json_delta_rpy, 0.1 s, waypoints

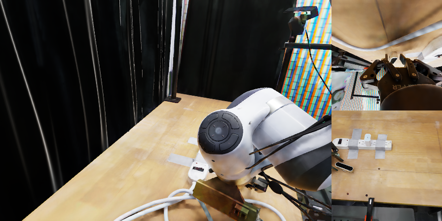R 366 71 21, -22 -63 -74, 95 -32 -1, 48. Camera 430 578 426, 29 -87 -40, -94 -33 4

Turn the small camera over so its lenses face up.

{"arm": {"position": {"x": 1.1, "y": -0.1, "z": 2.5}, "rotation": {"roll": 0.3, "pitch": -0.3, "yaw": 0.2}, "grip": 0.54}}
